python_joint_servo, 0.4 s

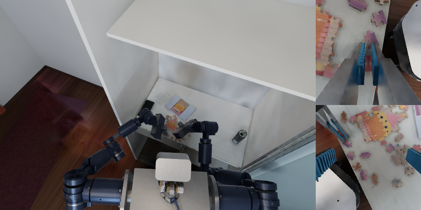R joints -72 118 85 -100 -11 99 -36, 454 -73 100, 32 30 -90, 67 -74 -1, 92. L joints -131 -106 142 -55 -46 74 51, 452 16 18, -9 -48 -87, -98 17 1, 7. Camera -83 37 1326, 51 3 -86, 5 -100 -1
right.servo_j([-1.262, 2.065, 1.476, -1.748, -0.191, 1.727, -0.629])
right.gripper.move(0.092)
left.servo_j([-2.291, -1.842, 2.485, -0.965, -0.801, 1.295, 0.893])
left.gripper.move(0.007)

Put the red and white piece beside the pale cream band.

left.servo_j([-2.293, -1.844, 2.484, -0.959, -0.802, 1.296, 0.895])
left.gripper.move(0.020)
